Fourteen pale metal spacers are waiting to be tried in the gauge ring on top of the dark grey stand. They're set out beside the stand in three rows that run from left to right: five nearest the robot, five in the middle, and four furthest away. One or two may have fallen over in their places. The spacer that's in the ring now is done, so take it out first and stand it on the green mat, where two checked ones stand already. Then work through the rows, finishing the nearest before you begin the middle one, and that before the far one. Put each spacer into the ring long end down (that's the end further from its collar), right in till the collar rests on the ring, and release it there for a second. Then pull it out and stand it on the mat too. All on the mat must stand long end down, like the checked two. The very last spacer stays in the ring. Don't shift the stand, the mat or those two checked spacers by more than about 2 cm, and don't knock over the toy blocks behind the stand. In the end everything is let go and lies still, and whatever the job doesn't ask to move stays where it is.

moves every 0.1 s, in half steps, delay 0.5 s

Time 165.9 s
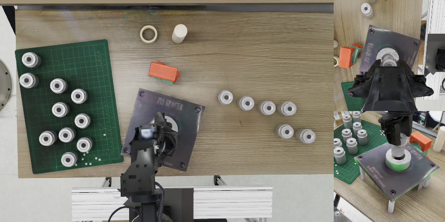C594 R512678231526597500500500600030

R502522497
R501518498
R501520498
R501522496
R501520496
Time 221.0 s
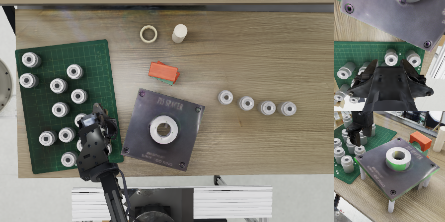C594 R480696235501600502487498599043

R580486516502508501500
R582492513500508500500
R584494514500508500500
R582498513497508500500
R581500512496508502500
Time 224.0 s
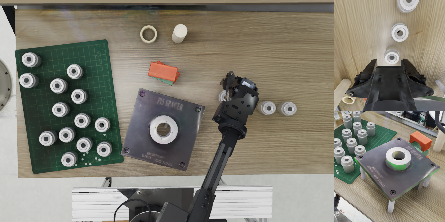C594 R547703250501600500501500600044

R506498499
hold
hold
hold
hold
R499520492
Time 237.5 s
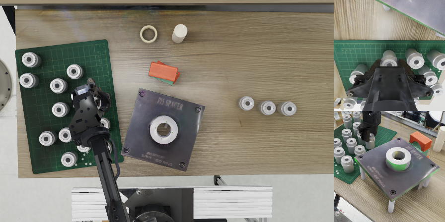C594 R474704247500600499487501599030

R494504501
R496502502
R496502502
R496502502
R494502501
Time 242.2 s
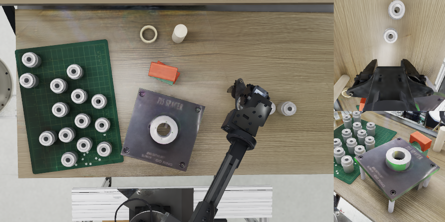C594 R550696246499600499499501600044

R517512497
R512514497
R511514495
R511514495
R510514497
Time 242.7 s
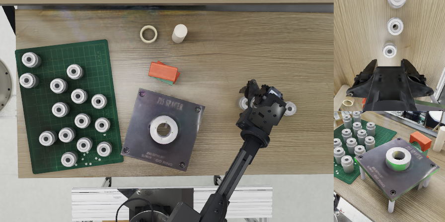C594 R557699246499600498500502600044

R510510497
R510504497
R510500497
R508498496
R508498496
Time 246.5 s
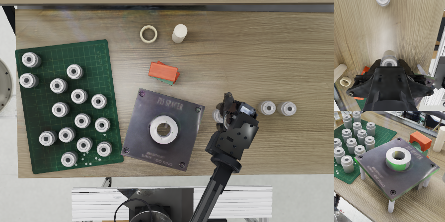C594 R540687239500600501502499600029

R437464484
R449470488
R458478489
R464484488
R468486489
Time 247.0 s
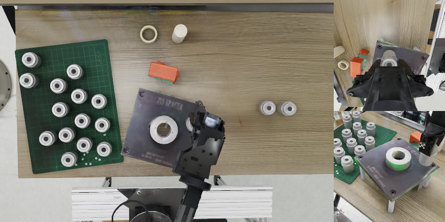C594 R525679235501600502502498600029

R474486491
R483494493
R489500495
R492504497
R492504497
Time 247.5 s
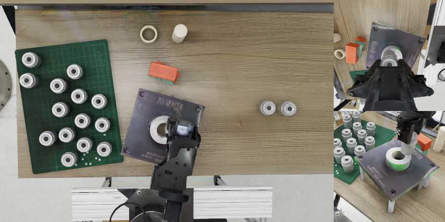C594 R515676233500600503501497600029

R491502499
R494496501
R496492502
R496490502
R496490502
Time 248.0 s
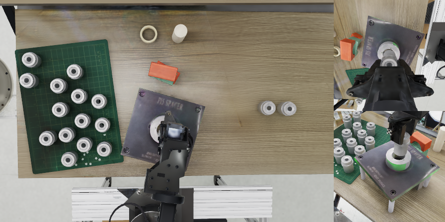C594 R512677231500600501500499600029

R496490502
R497492500
R499494502
R499494502
hold
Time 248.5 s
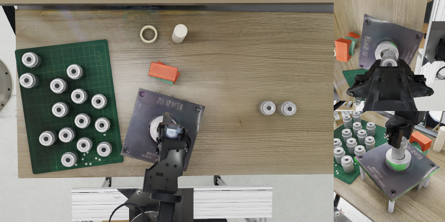C594 R511679230500600500500500600029

hold
hold
hold
R500506500496500502490
R500512497493500502490
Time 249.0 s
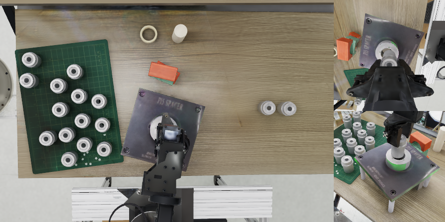C594 R511678230500600501500499600029

R500516497492500501490
R500516497492500501490
R500518497494500501490
R498522499
R500522497
R500522497
R500524497
R500520497
R500522497494500501490
R498524496494500501490
R498520496
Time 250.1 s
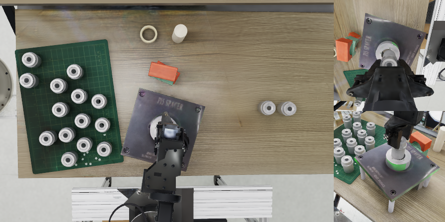C594 R511680231500600501500499600029

R498520496
R501522496
R500520497
R500520497
R499522494
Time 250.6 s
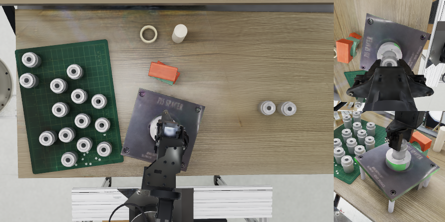C594 R511682232501600502500498600029

R499520494
R498520496
R500524497494500501490
R501520496494500501490
R501514496494500501490
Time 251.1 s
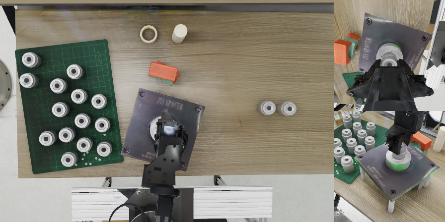C594 R511685232501600502500498600029

R499510494
R499510494
R499510494
R499510494
R500506497
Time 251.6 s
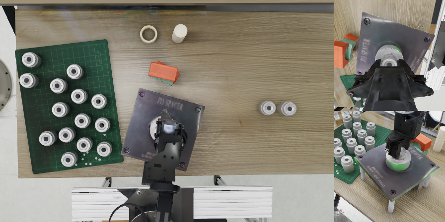C594 R511688232501600501500499600029

R500504497
R500504497
R500504497
hold
R500502500498500499516
R499500502498500499516
R502500501498500499514
R500498503
R500496503
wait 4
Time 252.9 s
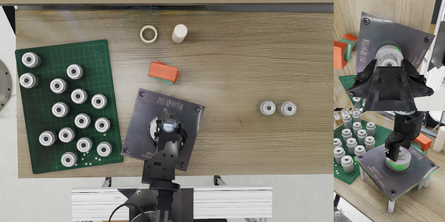C594 R511688232501600500500500600044

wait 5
R500500500502500501460
R500500500502500501460
R500498500500500500470
R500498500500500500472
R500500500500500500472
R500500500499500502472
R501480506504500501490
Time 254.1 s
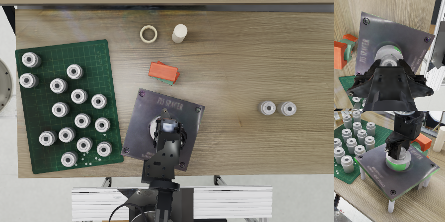C594 R511688232501600500500500600030

R500460507508500499490
R499446504
R499434504
R490440510
R483448517
R463480530503496500490
R446506540503492500490
R439522542500490500490
R440526545500490500490
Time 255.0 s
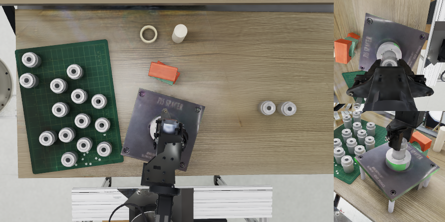C594 R511681232501600499500501600030

R440526545501492498490
R439526542501492498490
R439530542500492500490
R441528544502492501490
R441530544500492500490
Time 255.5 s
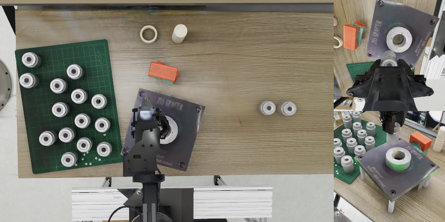C594 R501679239501600499498501600030

R439530542500492500490
R439532542502492501490
R441532541502494501490
R447540538500494500490
R454544533
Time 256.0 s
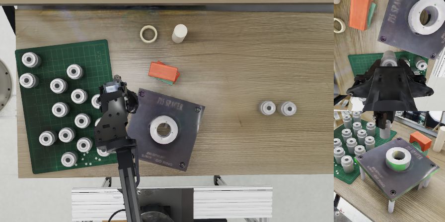C594 R488687248502600498493502600030

R467532521
R483530510
R492528507
R498530506
R498526503
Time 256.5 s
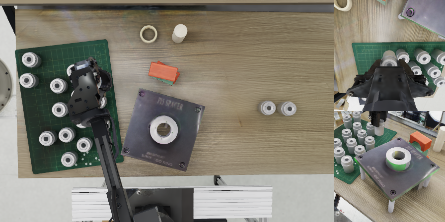C594 R475696257502600497488503599030

R498520503
R499510502
R499508502
R499510502
R499514502
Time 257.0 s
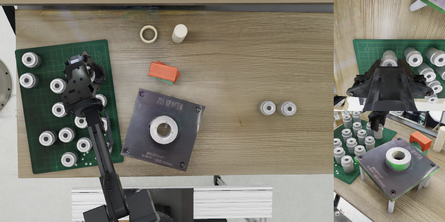C594 R472703261502600499487501599030

R499514502
R499512502
R498508503
R498504503
R498502503
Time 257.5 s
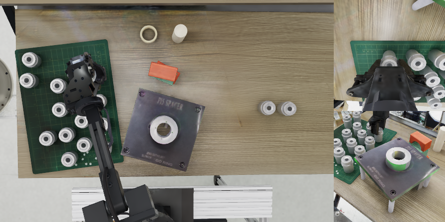C594 R472706261502600499487501599030

R498502503
hold
R498500503
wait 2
R500500500500500500514
R498500499500500500510
R500500500500500500508
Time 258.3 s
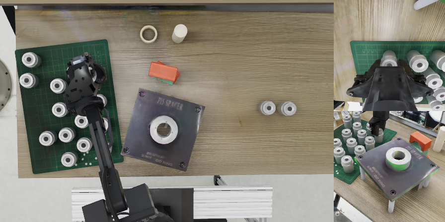C594 R472707261502600500487500599030

R500500497
R501500498
hold
R500470507503500502500
R500440517509502504500
R515436511506502502500
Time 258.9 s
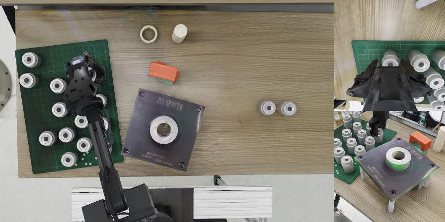C594 R472707262501600501487499599039

R526432504
R550450497503502502506
R569464494502504501506
R581470490
R584474487
R581478487500506500500
R581480485500506500500
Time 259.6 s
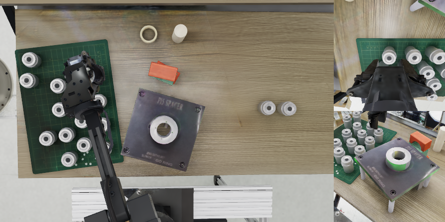C594 R473698261501600503487498599040

R582486483499506502500
R583490484499506502500
R585494483499506502500
R585496483499506502500
R583494484500508500500
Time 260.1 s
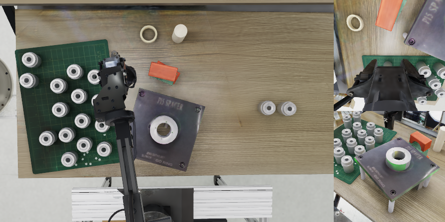C594 R490692260501600505489496599044

R582496483500508500500
R582496483
R585496483500506500500
R583496481500508500500
R583496481499506502500
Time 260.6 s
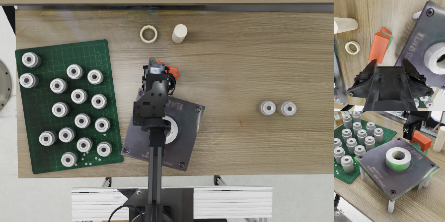C594 R508691257501600503491497600044

R583500481499506502500
R581504480499508502500
R580508482499506502500
R582510483
R582512483499506502500
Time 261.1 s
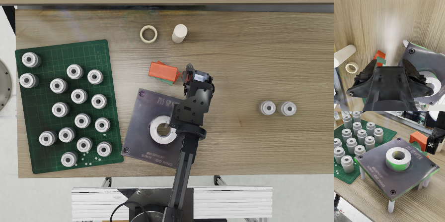C594 R526691253502600502493498600044

R580512482499508502500
R581512480499508502500
R581512480499506502500
R580512479499506502500
R575512478499506502500
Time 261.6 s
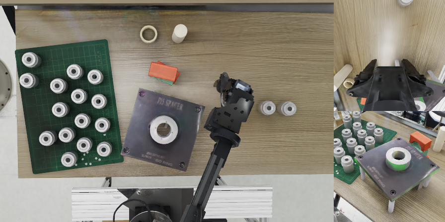C594 R543693249501600501495499600044

R552508483
R542512486
R538514488
R539514487499502502500
R531512488
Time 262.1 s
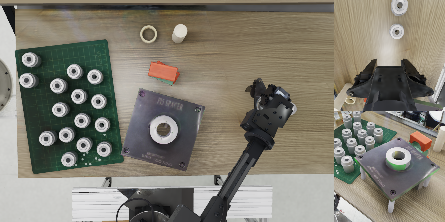C594 R561695246502600501498499600044

R519514491
R510516493
R508518496
R509516494
R508516496
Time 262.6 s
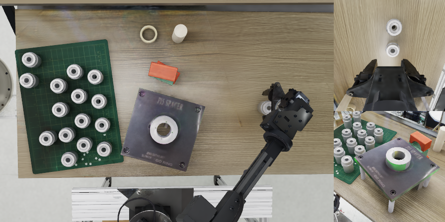C594 R570698244501600500500500600044

R509516494
R508514496
R508508496
R506506495
R506502495
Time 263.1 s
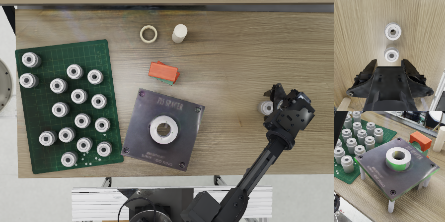C594 R571701244501600500500500600044

R506500495
R505500496
R505502496
R504500498
hold
